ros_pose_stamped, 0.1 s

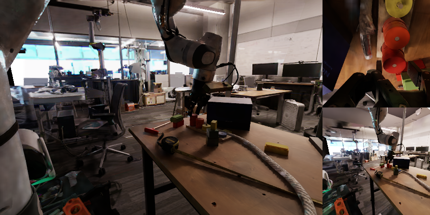R 670 171 73, 4 27 -96, -99 14 0, 40. Camera 65 -296 269, 64 74 -22, 76 -65 -2
pose: {position: {x: 0.6696, y: 0.1710, z: 0.0728}, orientation: {x: -0.648, y: 0.749, z: 0.088, w: 0.105}}
gripper: {position: 0.0402}

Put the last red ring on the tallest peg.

pose: {position: {x: 0.6666, y: 0.1701, z: 0.0723}, orientation: {x: -0.648, y: 0.749, z: 0.092, w: 0.104}}
gripper: {position: 0.0481}
